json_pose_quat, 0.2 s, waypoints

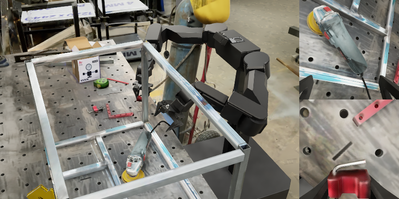R 487 -129 64, 18 18 -97, 73 -68 1, 47. L 529 293 217, 60 -15 -78, 28 -88 39, 89. Camera 996 1425 1175, -28 -78 -56, -94 34 0
{"right": {"position": [0.487, -0.129, 0.064], "rotation": [0.047, -0.908, -0.398, -0.121], "gripper": 0.047}, "left": {"position": [0.529, 0.293, 0.217], "rotation": [0.147, 0.923, 0.198, 0.296], "gripper": 0.089}}

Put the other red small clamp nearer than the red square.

{"right": {"position": [0.483, -0.104, 0.048], "rotation": [0.051, -0.907, -0.399, -0.122], "gripper": 0.004}, "left": {"gripper": 0.090}}
